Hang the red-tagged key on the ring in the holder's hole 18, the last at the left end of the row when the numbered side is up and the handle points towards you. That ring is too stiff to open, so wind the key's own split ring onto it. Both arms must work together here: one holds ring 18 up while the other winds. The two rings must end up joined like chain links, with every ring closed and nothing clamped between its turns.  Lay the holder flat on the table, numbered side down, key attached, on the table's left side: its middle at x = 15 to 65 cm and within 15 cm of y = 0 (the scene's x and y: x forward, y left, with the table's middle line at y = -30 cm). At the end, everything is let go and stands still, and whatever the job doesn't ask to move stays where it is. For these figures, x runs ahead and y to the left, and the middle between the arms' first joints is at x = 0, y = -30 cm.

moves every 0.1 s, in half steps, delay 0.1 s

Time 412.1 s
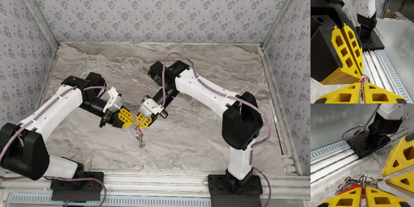C561 R482680325434547441426474562003 L479676326590528467471482406001

R508498502 L503492495495500497500
R506498501 L502492496495500497500
R506498501 L502492496495500497500
R506498501 L502492496
R506498501 L502492496
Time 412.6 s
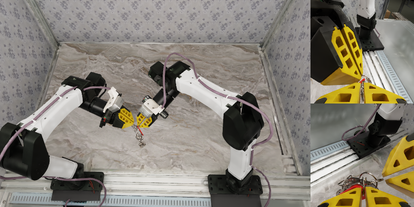C561 R482680325434547441426473562003 L480675326590528466470482406001

R506498501 L502494496
R506498501 L502494496
R506498501 L502494496
R506498501 L502494496
R506498501 L502494496
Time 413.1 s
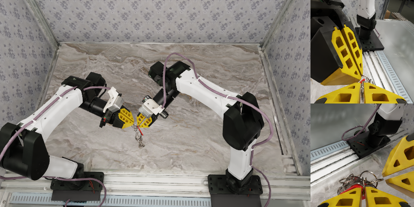C561 R482680325434547441426473562003 L480675326590527466470482406001

R506498501 L500494496
R506498501 L500494496
R506498501 L500494496
R506498501 L500494496
R508498502 L499496497
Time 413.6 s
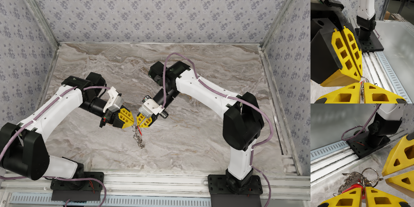C561 R482680325434547441426473562003 L480675326590527466470482406001

R508498502 L499496497
R507500499 L499496497
R506500501
R506502501
R505504503497502496498
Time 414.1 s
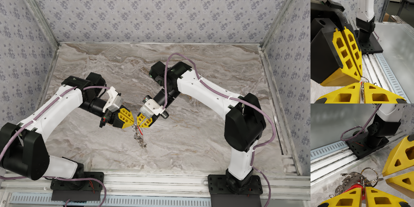C561 R483679325433546442427471561003 L480674326591525466470482406001

R504504502
R504504502
R504504502
R504504502
R504504502
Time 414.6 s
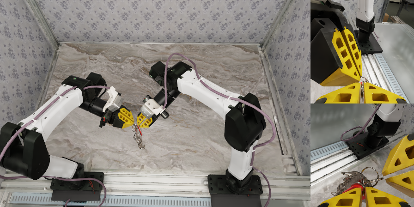C561 R483679325433546442427471562003 L480674326591525466470481407001

R504504502
R502504501
R502504501
hold
hold
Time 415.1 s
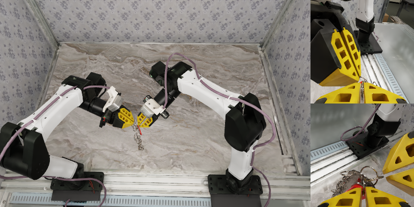C561 R483679325433546442427472562003 L480674326591525466470481407001

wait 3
R502500501
R503498499 L500504500
R504496497
R503494495
R503490495503500499498
R502488492504500502498
R501486489
R501484489504498502498
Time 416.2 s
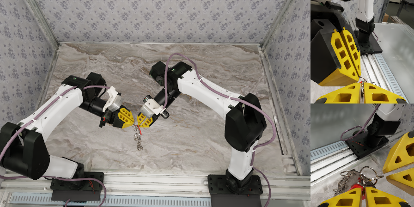C561 R483679325433546442427471562003 L480674326591525466470481407001

R500484488
R499482486504496502498
R499482486 L500504500
R499482486
R498482487
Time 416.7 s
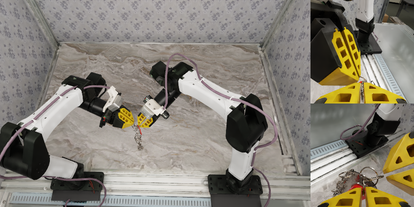C561 R483679325433547443427470562003 L480674325591525465470480407001

R498482487
R500482488 L499504502
R499484490 L499504502
R499484493 L499504502
R498484495 L499504502
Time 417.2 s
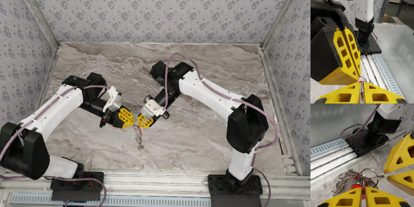C561 R483679325433549444427470561003 L480674325590525465470480407001

R498486495 L499504502
R497488494 L499504502
R497490494495498504498 L499504502
R497492494 L499504502
R497492494
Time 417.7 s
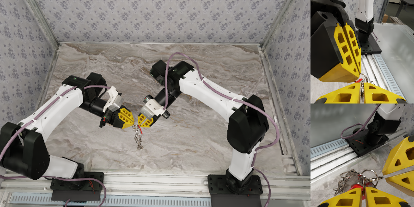C561 R484678324433549444427470561003 L480674325590525465470480407001

R496494495
R497496496
R496496498
hold
hold
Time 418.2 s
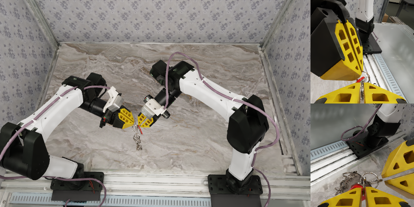C561 R483677324433548443427470561003 L480674325590525465470481407001

hold
hold
hold
hold
hold
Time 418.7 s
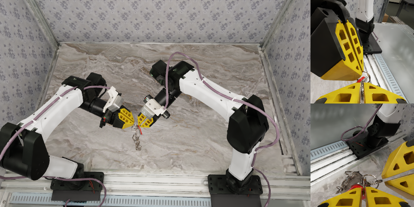C561 R483677324433548443427470561003 L480674325590525465470481407001

hold
hold
hold
hold
hold
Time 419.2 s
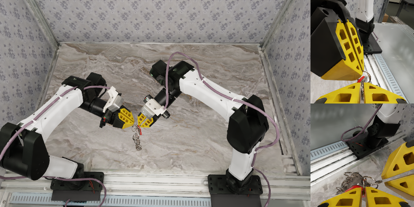C561 R483677324433547443427470561003 L480674325591525465470481407001

hold
hold
hold
hold
hold
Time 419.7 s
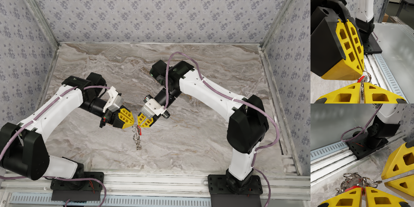C561 R483677324433547443427470561003 L480674325591525465470481407001

hold
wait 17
R500500500502500501514
R500500500502500501506
hold
R506514501504502493500 L501492498
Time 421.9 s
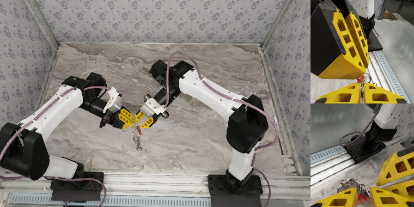C561 R482675323431543442428468561010 L480675325590528466470481406001

R510518503506502489500 L503490499496500495500
R510518503506502489500 L503490499496500495500
R510518503504502489500 L501490498496500495500
R511514501526506478500 L501488498
R509510500547508469500 L502488496
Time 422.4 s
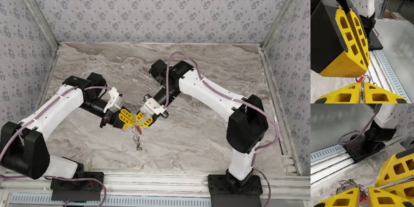C561 R482676324432546443427468561008 L480676326590528465470481407001

R507500499564512462500 L502488496
R507490504573516462500 L502488496
R504490514577524462500 L501490498
R504494523580530462500 L500492500
R504496530582534463500 L500494500
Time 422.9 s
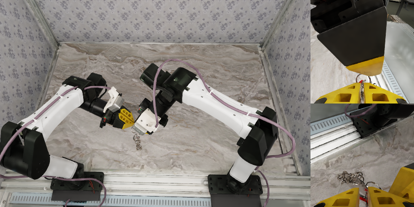C561 R483677318447580471420465548008 L480675325590525465470480407001

R502492538584538466500
R503488545563532480500
R505482549543528492500
R504478548525522500500
R500474538518516505500
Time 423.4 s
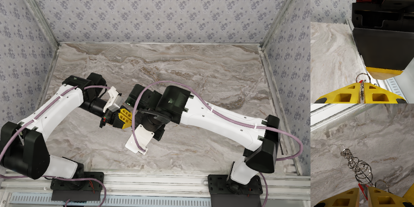C561 R483680318461592501418465544008 L480674325590525465469480407001

R497474530514510508500
R496474525511508508500
R497478523510508507500
R495482518508506507500
R497490510
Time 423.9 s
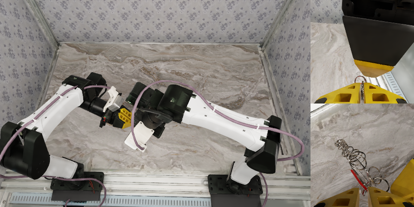C561 R484677322459591509421460546008 L480674325590525465469480407001

R497498501
hold
hold
R499500497498498499495
R499500497498498499495
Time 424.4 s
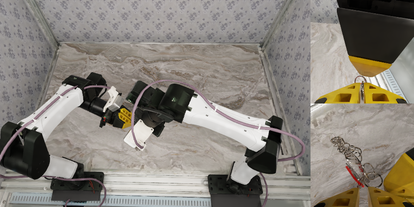C561 R483676323459590511421459546002 L480674325590525465469480407001

R502502496
R502504496
R502506496
R502504496
R502504496
R502506496
R502506496
R502506496
R502504496
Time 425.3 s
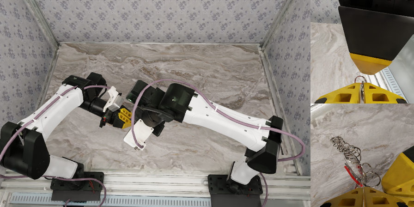C561 R483676323458590510422458546000 L480674325590525465469480407001

R502504496
R503504499
hold
hold
hold
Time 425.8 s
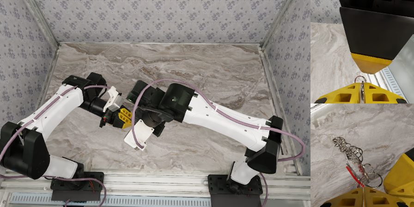C561 R483676322458590510421459546000 L480674325590525465469480407001

hold
R500504500492504511512
R502506501484506525512
R504506502478508536509
R498496499476508544500
R485484499477508551500
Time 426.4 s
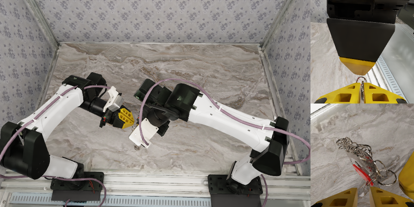C561 R486679323453588504425458552011 L480674325590525465469480407001

R479482497476506553500
R479486497474506552500
R479484497473506554500
R480482496475508555500
R480480496475508555500
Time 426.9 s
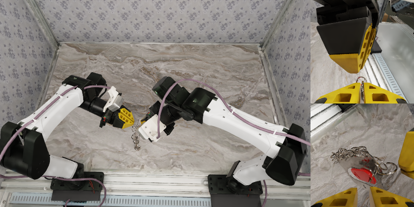C561 R487681324433574494441451564011 L480674325590525465469480407001

R479476497477506556500
R478472499477506556500
R479474500477506556500
R482472499477506556500
R484466500485504544500
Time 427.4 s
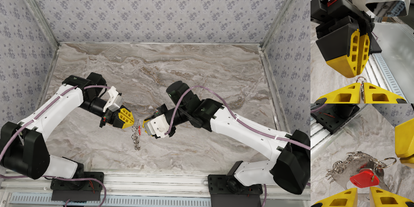C561 R487684324415551489460451577011 L480674325590525465469480407001

R485462499493500533500
R485458499500498525500
R491470495502498517500
R497480496500500512500
R500486496500500509500
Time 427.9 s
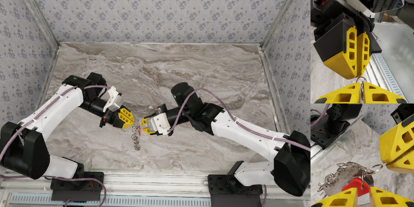C561 R485680325409540487466449579011 L480674325590525465469480407001

R499490497501500507500
R498496499
R500500500
hold
hold
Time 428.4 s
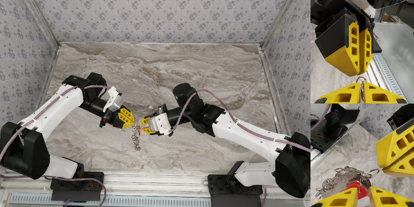C561 R484679324408537487468448579011 L480674325590525465469480407001

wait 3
R500504500
R499506497
R497506496
R496506495499498497500
R493504496
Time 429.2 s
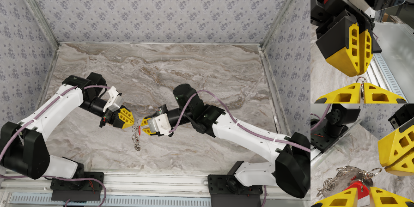C561 R485679324408537487468448579011 L480674325590525465469480407001

R491504500
R491504500
R493504501
R493504501
R493504501
R493504501
R493504501
R493504501
R494502503
R495500504
R497496505
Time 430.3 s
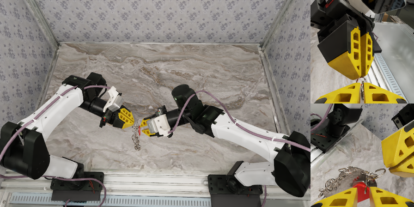C561 R484681323409538486467449579011 L480674325590525465469480407001

R498492504
R498494504
R499496502
hold
hold
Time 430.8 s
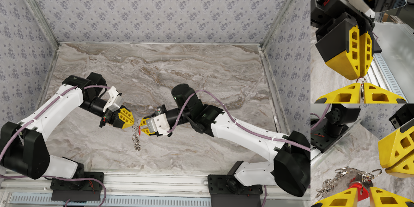C561 R484680324408538487467448579011 L480674325590525465469480407001

hold
R499502497
R498500495
R498500495500498500500
R498500495
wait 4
R501500498498498499495
R501500498498498499495
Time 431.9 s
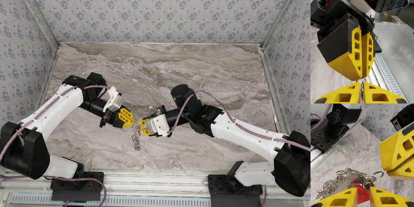C561 R483680323409538487467448579009 L480674325590525465469480407001

R501500498498498499494
hold
hold
hold
hold
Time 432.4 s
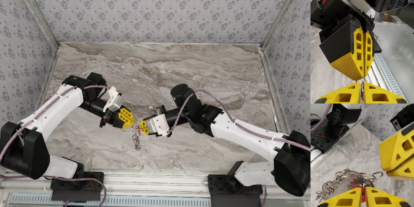C561 R483680323409539487467449579004 L480674325590525465469480407001

hold
hold
hold
hold
hold
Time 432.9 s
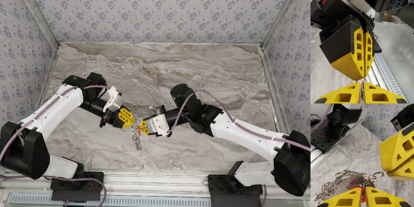C561 R483680323409539486466449579004 L480674325590525465469480407001

hold
hold
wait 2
R501498498502494505497 L500500500505500498500
R501498498505488512497 L499500497509502496500
R499496497506482515497 L499500497514504496500
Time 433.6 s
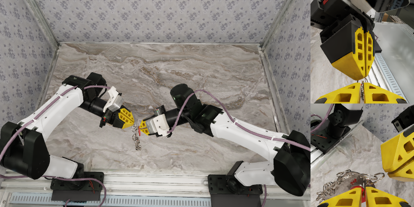C561 R483680323409538484465449578003 L480674325590525465469480407001

R499496497507478517497 L500500500517504493500
R499496497508476518497 L498498499520504493500
R500492496508474518497 L498498499521504491500
R500490496508474518497 L499498497523506492500
R498488495508472518497 L501498498523506492500
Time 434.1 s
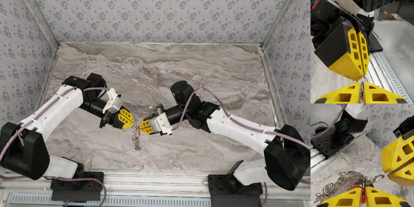C561 R483680323409531473460445573003 L480674325590526465467486406001

R498488495509472516497 L501498498523506492500
R499488493508472515497 L501498498523506492500
R500490491506472515497 L498498499524506490500
R501490494504472514497 L500498500524506490500
R501492494502472513497 L500498500522506489500
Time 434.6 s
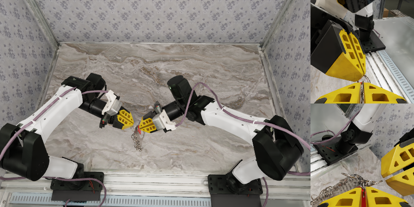C561 R483679323412524459453440565003 L480674325590526465465496406001

R500490491502472513497 L501498498521506491500
R502492492503478511497 L501498498515504492500
R502492492504486509497 L502498496513504493500
R502492492505492507497 L501498498510502494500
R502492492503496504497 L501500498507502495500
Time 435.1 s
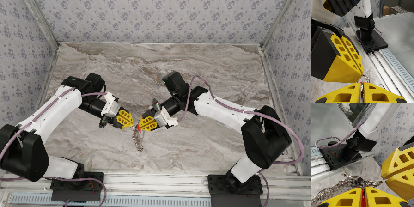C561 R483678323416521449449437558003 L479674325590526465463504407001

R503494495 L501500498506502497500
R503494495 L503500499505502496500
R500494496
R500494496
R499494497
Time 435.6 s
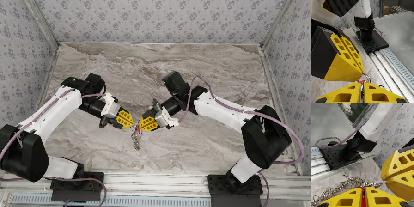C561 R483678323417521449449436557003 L479674324590526465463507407001

R499496497
R499496497
R501496498
R499496497
R501496498
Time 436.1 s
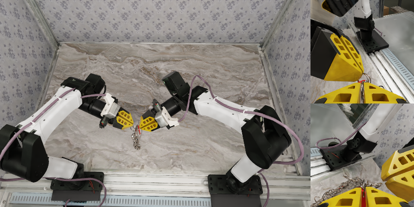C561 R483678323417520448449436558003 L479674324590525465463507408001

hold
hold
hold
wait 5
R500498500502500501514
R500498500502500501510
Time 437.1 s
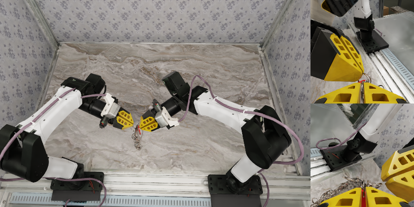C561 R484678323417520448448437558004 L479674324590525465462507408001

R504496502502500501508
R507504504 L497498496
R511506508508512489500 L497498496
R515508510515522481500 L497498496
R515510510522532473500 L497498496
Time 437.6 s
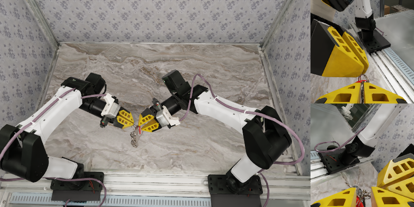C561 R484675322417519447450434556014 L480674325590525466462510408001

R512516511524538465500 L497498496
R510534510519544456500 L497498496
R509552512516548450500
R511560517508540456500
R513560523503532465500
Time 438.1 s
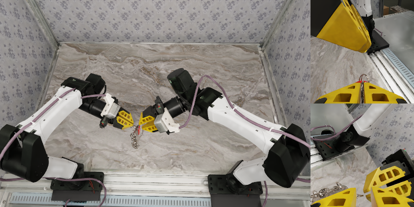C561 R484669320413536466451429551014 L479674324590525465462508408001

R512560527498526474500
R511556522496520477500
R511552517497516480500
R510548515496514482500
R509542512497512485500
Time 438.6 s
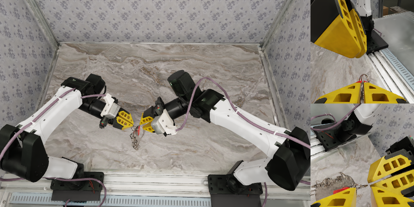C561 R485672322413541472450432554014 L479674324590525465462507408001

R506528510499510490500
R502514508500506496500
R501504507
R498498504
R499496502
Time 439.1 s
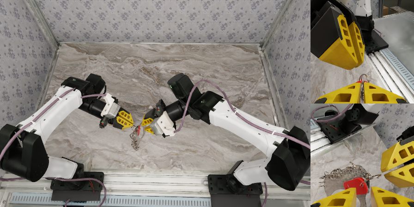C561 R486677323415546475449436558014 L479674324590525465462507408001

R499496502
R499496502
hold
R498496499
R498496499
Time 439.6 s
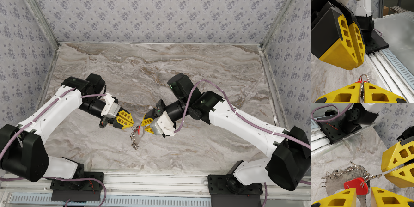C561 R486677323415546476449436558014 L479674324590525465462507408001

hold
hold
hold
hold
hold
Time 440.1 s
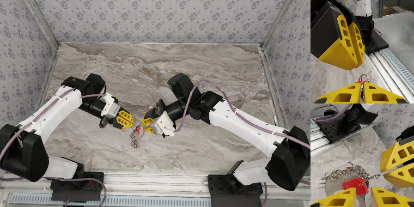C561 R486676323415546476449436557014 L479674324590525465462507408001

hold
hold
hold
hold
hold
hold
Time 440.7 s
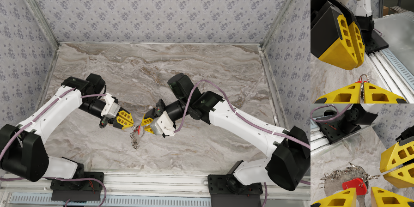C561 R486676323415546475449436557014 L479674324590525465462507408001

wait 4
R500498500504514493500
R499498497509526487500
R498496499515538481500
R497498505517548477500
R499504518516554475500
R500512525517560473500
